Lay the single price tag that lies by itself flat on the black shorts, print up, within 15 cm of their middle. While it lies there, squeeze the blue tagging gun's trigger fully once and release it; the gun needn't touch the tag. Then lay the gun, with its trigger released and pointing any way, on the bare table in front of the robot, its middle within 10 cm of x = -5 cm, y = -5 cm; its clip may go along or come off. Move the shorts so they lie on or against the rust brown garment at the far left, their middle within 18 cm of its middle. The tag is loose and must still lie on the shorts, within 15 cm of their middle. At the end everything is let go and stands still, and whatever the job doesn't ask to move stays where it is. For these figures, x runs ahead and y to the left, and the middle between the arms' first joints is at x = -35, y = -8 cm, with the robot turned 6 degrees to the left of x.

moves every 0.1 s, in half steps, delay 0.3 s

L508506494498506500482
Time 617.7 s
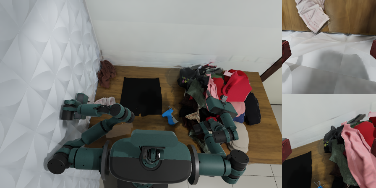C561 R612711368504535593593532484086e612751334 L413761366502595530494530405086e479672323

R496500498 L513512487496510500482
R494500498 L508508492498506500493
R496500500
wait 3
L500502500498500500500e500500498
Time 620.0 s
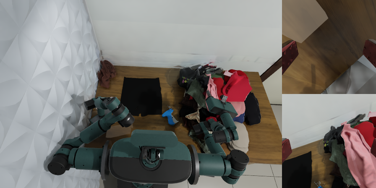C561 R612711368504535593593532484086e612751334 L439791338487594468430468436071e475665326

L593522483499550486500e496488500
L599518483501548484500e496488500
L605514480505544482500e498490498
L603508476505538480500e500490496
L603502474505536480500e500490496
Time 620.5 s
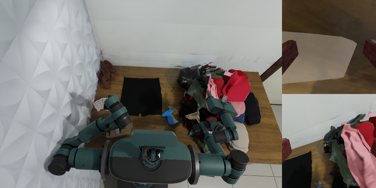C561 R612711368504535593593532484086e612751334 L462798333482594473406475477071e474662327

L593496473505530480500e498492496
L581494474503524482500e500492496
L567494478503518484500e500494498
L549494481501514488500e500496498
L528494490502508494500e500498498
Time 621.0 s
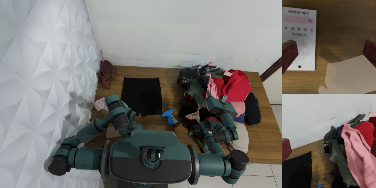C561 R612711368504535593593532484086e612751334 L487799325492598480400494507071e473660326

L510498497e500498500
hold
hold
hold
hold
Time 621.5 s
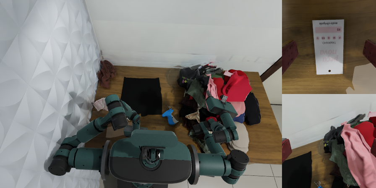C561 R612711368504535593593532484086e612751334 L494798323496598482401499514071e474660326

L502510508500498500500
L503520516
L503534514500496500500
L503546512
L500536504e518532499
L500520498e516518493
L500512502
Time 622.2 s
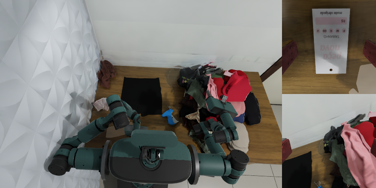C561 R612711368504535593593532484086e612751334 L495804326497598482401499511071e475664327

L500512500
L500506498
hold
hold
hold
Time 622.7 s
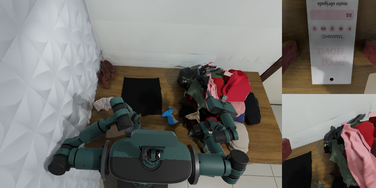C561 R612711368504535593593532484086e612751334 L495808326497598482401499511071e477668328

L500504500
L500506500
L500504500498500500472
L500502500500500500472
L500500500500500500486
L500500500502500500494
L500496500500500500495
L500498500500500500495
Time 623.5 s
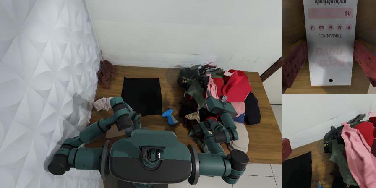C561 R612711368504535593593532484086e612751334 L496808326498598482401500511048e477669328

L500500500500500500505
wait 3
L500486502
L500472504
L506450532502496498500
L511434557504492496500
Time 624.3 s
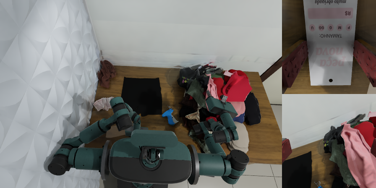C561 R612711368504535593593532484086e612751334 L496807326497598482401500512048e476667328

L515446589506488494500
L520464613508486494500
L523484621506484494500
L523498621506486494500
L521504619506486494500
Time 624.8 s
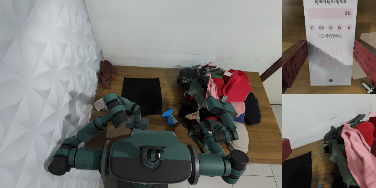C561 R612711368504535593593532484086e612751334 L499794344503599486400503503048e471662330

L521504621506486494500
L521504621506486494500
L521506619504486492500
L518518609504486494500
L516530601504488496500e480616539
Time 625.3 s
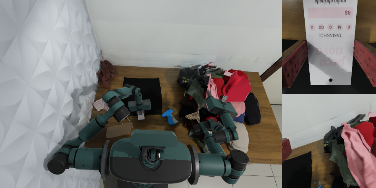C561 R612711368504535593593532484086e612751334 L506794378511599493401510490048e468675338

L509546558500494498500
L501560516
L498544502
L498526498
L498510500e510508491
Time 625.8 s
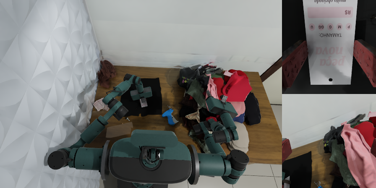C561 R612711368504535593593532484086e612751334 L510801399515599497403514482048e464696347

Le512502491
hold
hold
hold
hold
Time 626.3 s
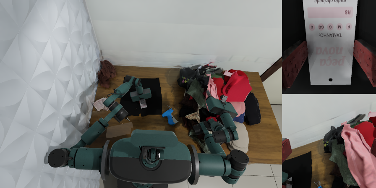C561 R612711368504535593593532484086e612751334 L509804400515599497403514482048e464702347

L500500498500500498514
L500500498500500500513
L502498502500500500505
hold
hold
hold
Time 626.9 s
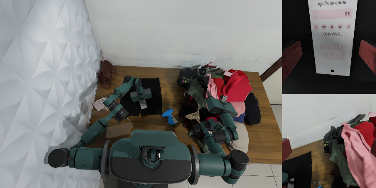C561 R612711368504535593593532484086e612751334 L510804400516599497403515483061e464702347

L500488500
L498478500
L483458519508504502500
L466446534514508505500
L443454557522510507500
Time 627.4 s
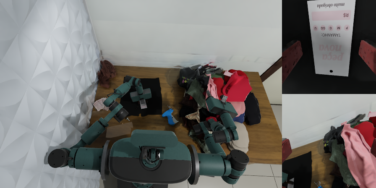C561 R612711368504535593593532484086e612751334 L509802399515599496403514482061e464698346

L424470574527512509500
L418486581527512509484
L416504577527514509484
L416510577529514508494
L416512577529512508500e481504513
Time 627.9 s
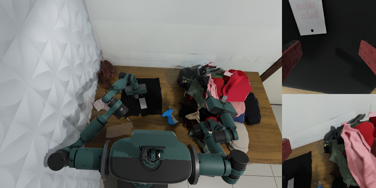C561 R612711368504535593593532484086e612751334 L494794414510598514401511495052e463687346

L426510568523510509500e483512513
L437510558518508507500
L456510538512506505500
L473506522508504504500
L488502509
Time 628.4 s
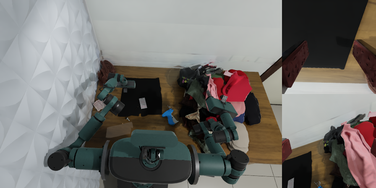C561 R612711368504535593593532484086e612751334 L473796434505593536400502509047e458686349

hold
hold
hold
R494504502498498498500e498500500
R481518513490496493500e494506496
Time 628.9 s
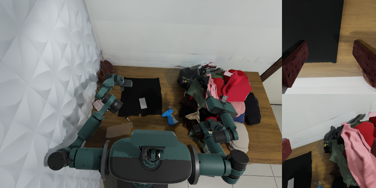C561 R612711368504535593593532484086e611752334 L469797437504592540401500510047e456687351

R463538526477492485500e489512491
R446562535467486478500e485516485
R434584538461482474500e483524479
R422608536452478473500e479526475
R415628527446476471500e474526473
R417642513442474473500e474526471
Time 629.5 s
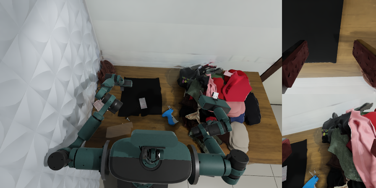C561 R601724375502556583598514488086e609755331 L469797437504592540401500510047e456687351

R418654497441472475500e472526469
R423658480441472477500e472526467
R432652466443474481500e474524467
R441640453447478487500e476522469
R451624445453482489500e480518471
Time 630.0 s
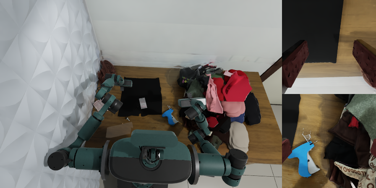C561 R579762377504590544599489512086e602762323 L469797437504592540401500510047e456687351

R465600448461484490500e485514477
R476574457472488494500e487510481
R486542473484494497500e493506488
R495512490494498500500e498502496
hold
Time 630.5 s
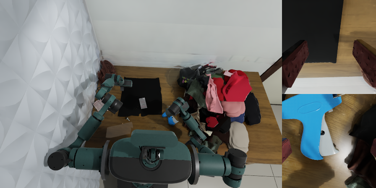C561 R568793365510599506594489533086e597766317 L469797437504592540401500510047e456687351

hold
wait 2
R496510500
R492520500
R492532500
R494542500e528504498
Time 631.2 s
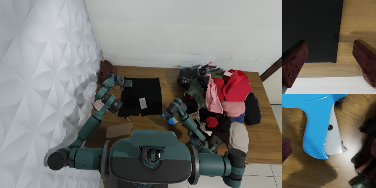C561 R567795364509600503593490535086e597767315 L469797437504592540401500510047e456687351

R498534500e532502502
R504528500
R500522500
R500520500
R500510500e514498505
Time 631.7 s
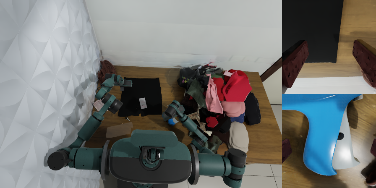C561 R565803364509600504593490535086e601768314 L469797437504592540401500510047e456687351

Re512496507
hold
hold
hold
R502500500500498500460
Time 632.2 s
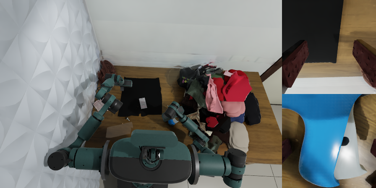C561 R565806363509600503593490535086e603769314 L469797437504592540401500510047e456687351

R500500500500498500460
R500500500500500500465
R500500500500500500482
R500500500500500500487
R500500500500500500487
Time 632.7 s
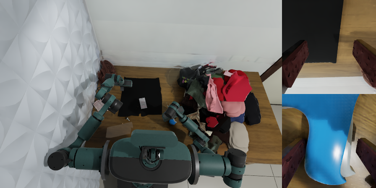C561 R565806363509600503593490535050e603769314 L469797437504592540401500510047e456687351

R500500500500500500487
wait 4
R500500500500500500533
R500500500500500500533
R500500500500500500520
hold
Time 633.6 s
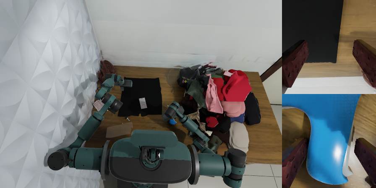C561 R565806363509600503593490535061e603769314 L469797437504592540401500510047e456687351

hold
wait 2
R500488500
R500476500
R494464504500516500500
R484458509502534502500
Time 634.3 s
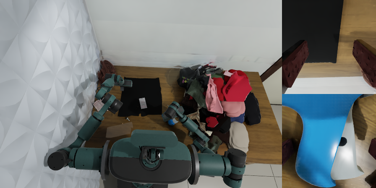C561 R565806363510599503593490535082e602768314 L469797437504592540401500510047e456687351

R475468513502564504468
R467482516502590506468
R463492516502596508482
R463496518502596508495
R465504518502596506500
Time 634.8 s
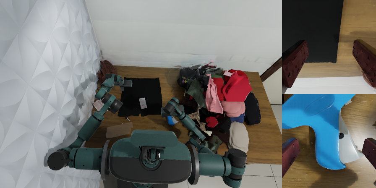C561 R560797366508600501599492488055e593765316 L469797437504592540401500510047e456687351

R463510516502596506500
R469510514502580506500
R475508511502566504500
R486504507500536502500
R496500500500506502500
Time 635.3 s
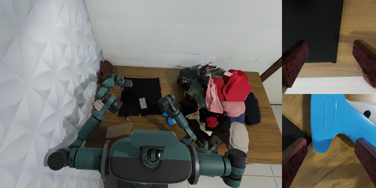C561 R552799371502600499553498415051e580763314 L469797437504592540401500510047e456687351

hold
hold
hold
hold
R498510502500502500500
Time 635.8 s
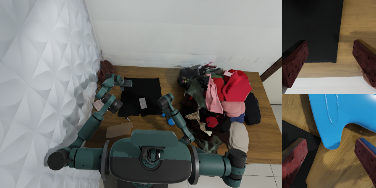C561 R550799371500600500539499408050e577763313 L469797437504592540401500510047e456687351

R496520502500504500500
R498524500
R500524500
R500522500
R500520498
R500510498500500500462
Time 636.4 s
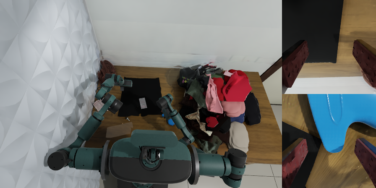C561 R549803372500600500537500407050e577763312 L469797437504592540401500510047e456687351

R500502500500500500462
R500500500500500500476
R500500500500500500484
R500502500500500500484
R500500500500500500484
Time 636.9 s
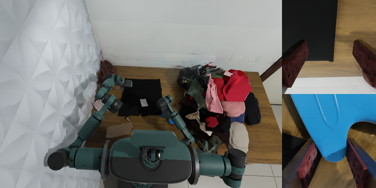C561 R549806371500600500538500407029e577764311 L469797437504592540401500510047e456687351

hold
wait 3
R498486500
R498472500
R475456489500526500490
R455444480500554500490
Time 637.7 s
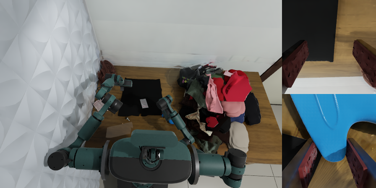C561 R549805371500600499537499407029e576763311 L469797437504592540401500510047e456687351

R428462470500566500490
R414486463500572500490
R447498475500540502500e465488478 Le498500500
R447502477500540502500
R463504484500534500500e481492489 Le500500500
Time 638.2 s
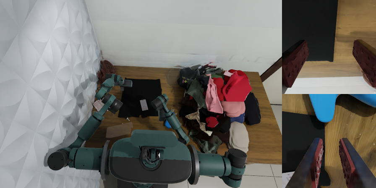C561 R536796366501600500489500401015e567759309 L469797437504592540401500510047e456687351

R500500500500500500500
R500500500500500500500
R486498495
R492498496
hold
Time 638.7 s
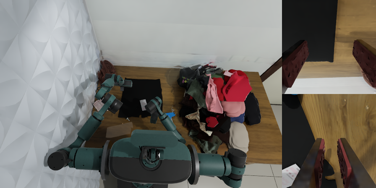C561 R530797364500600499471499404013e561757306 L469797436504592540401500510047e456687351

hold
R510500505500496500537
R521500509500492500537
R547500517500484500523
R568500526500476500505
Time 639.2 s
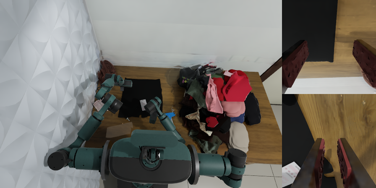C561 R529796363500600499472499404020e562757306 L469797436504592540401500510047e456687351

R576500530500476498500
R576500528502476498500
R553500519500482500500
R533500512500490500500
R514500507
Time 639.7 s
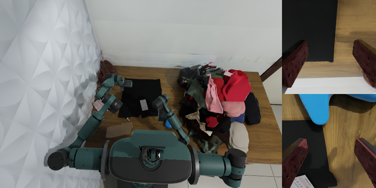C561 R546796369500600500493500400050e570760311 L469797436504592540401500510047e456687351

hold
hold
hold
R502508500500504500500
R504516500500508500500
